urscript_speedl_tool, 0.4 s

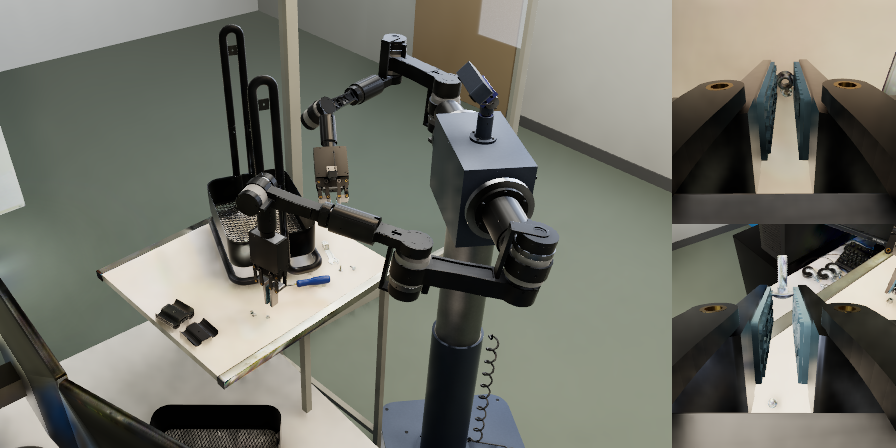R -3 1064 1590, 7 55 -83, -100 1 -8, 11. L -168 1199 1409, -1 100 0, 79 1 -61, 9. Camera 1251, 0 56 83, 100 0 0

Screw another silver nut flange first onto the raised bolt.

speedl(in_tool([0.000, 0.000, 0.000, 0.00, 0.00, 0.00]), a=5) # right
rq_move(255) # right
speedl(in_tool([0.005, 0.004, 0.000, 0.00, 0.01, -1.57]), a=5) # left
rq_move(255) # left
